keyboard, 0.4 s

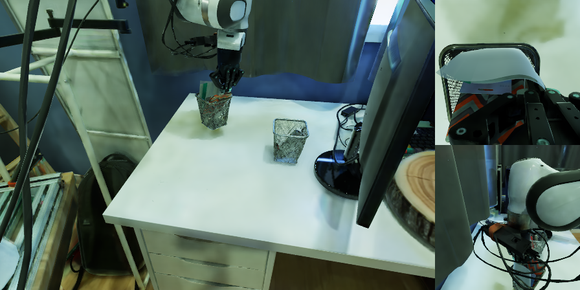R 19 346 788, -11 99 1, 78 8 62, 5. Camera 485, -1 57 82, 100 2 0

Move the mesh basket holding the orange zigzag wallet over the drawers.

> d12 s55 x4
